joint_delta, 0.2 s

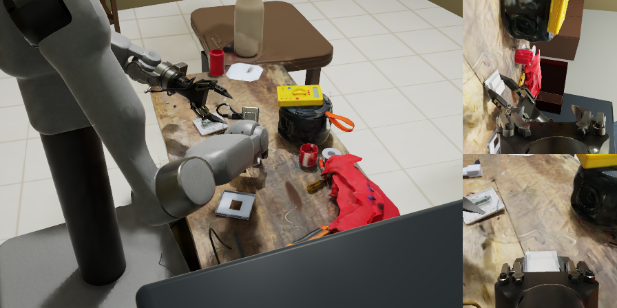R joints -41 58 -25 82 20 -24 -20, 462 15 13, 35 61 -71, 87 -49 0, 54. L joints 67 -47 2 -91 -121 31 16, 413 68 147, 54 -83 -17, 24 -4 97, 79. Camera -45 -995 908, 32 72 -62, 92 -40 0

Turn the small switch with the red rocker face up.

R498491507524508485505460 L500500500500500500500499
